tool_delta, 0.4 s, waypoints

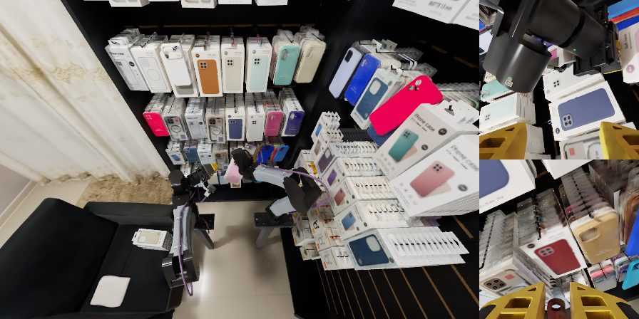R 34 722 584, 1 46 89, 93 32 -18, 13. L -107 635 431, 84 -4 55, -20 91 36, 48. Camera 1181, 1 80 61, 100 -2 0

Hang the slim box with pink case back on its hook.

R493474541515548469487 L500500500500500500501
